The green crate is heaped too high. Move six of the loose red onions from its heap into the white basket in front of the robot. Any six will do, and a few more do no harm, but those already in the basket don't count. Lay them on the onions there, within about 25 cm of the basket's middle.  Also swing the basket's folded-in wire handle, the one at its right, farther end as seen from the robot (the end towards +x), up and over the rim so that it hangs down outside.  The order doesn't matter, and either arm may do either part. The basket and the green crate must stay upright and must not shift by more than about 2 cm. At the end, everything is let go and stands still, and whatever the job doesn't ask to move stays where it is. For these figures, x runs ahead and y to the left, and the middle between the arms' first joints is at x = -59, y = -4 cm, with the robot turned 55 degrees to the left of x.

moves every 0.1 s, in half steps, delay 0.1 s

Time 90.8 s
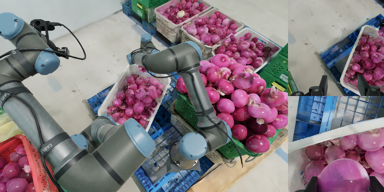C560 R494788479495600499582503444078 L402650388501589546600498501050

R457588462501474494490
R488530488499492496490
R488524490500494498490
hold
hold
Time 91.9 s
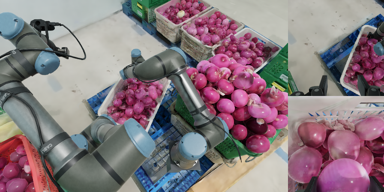C560 R484809471500600500591500458078 L402650388501589546600498501050

R496522501
R496518501
R496514501
R496508501500500500514
R498504502500500500510
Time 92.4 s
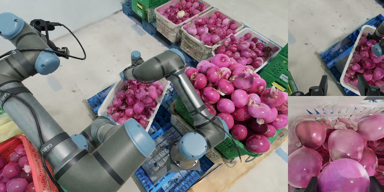C560 R483814471500600500591500458078 L402650388501589546600498501050

R500502500500500500510
R500502500500500500507
R500492498
R500480500
R500468500
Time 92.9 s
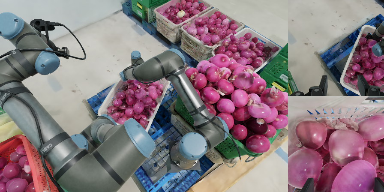C560 R483813471500600500591500458088 L402650388501589546600498501050

R500464502
R500464500
R500466500
R500466500
R500466500
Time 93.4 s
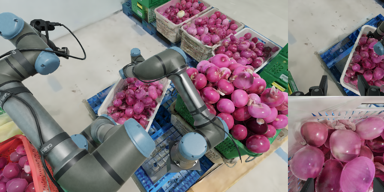C560 R483806472500600500591500458088 L402650388501589546600498501050

R500476500
R500488500
hold
hold
R513490506
R549468525498506498500
